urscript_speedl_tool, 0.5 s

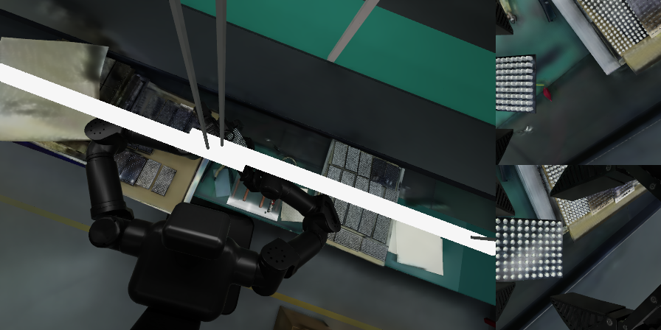R 64 1003 303, -17 66 73, 79 -34 50, 67. L 28 966 331, 29 94 19, 80 -34 49, 92. Camera 1177, 10 97 20, 99 -11 0

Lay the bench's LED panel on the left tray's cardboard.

speedl(in_tool([0.000, 0.000, 0.000, 0.00, 0.00, 0.00]), a=5) # right
rq_move(132) # right
speedl(in_tool([0.002, 0.000, 0.017, 0.00, 0.00, 0.00]), a=5) # left
rq_move(37) # left
